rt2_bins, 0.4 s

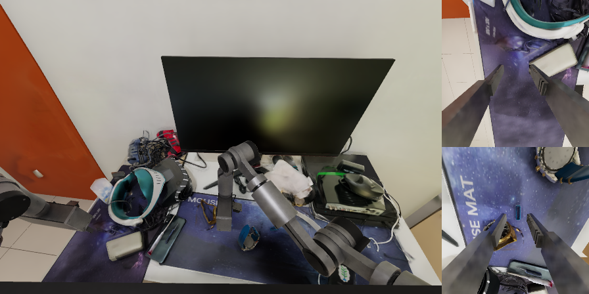R 471 -9 50, 0 -1 -100, -100 6 0, 32. L 409 443 112, 17 -2 -99, -14 -99 -1, 40. Base. Camera 143 3 716, 73 1 -68, 1 -100 0

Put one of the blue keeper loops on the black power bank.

0 128 130 111 128 128 130 166 128 128 128 128 128 128 144 128 128 128
